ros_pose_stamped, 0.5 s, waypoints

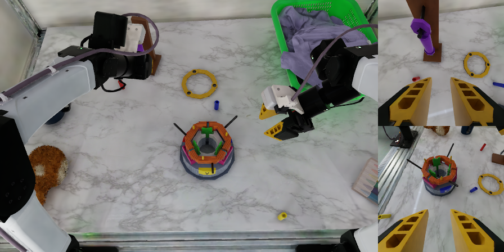R 283 -145 127, -10 73 -67, 99 15 1, 36. L 477 164 121, 62 -17 -77, -21 -98 5, 30. Camera -4 8 696, 45 4 -89, -1 -100 -5
right_pose: {position: {x: 0.2829, y: -0.1455, z: 0.1274}, orientation: {x: -0.594, y: -0.695, z: -0.269, w: 0.303}}
right_gripper: {position: 0.0361}
left_pose: {position: {x: 0.4771, y: 0.1642, z: 0.1206}, orientation: {x: 0.936, y: -0.091, z: 0.335, w: 0.060}}
left_gripper: {position: 0.0299}

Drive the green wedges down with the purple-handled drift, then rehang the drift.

right_pose: {position: {x: 0.2820, y: -0.1453, z: 0.1272}, orientation: {x: -0.593, y: -0.695, z: -0.268, w: 0.306}}
right_gripper: {position: 0.0359}
left_pose: {position: {x: 0.5265, y: 0.1831, z: 0.0999}, orientation: {x: 0.927, y: -0.088, z: 0.362, w: 0.041}}
left_gripper: {position: 0.0307}
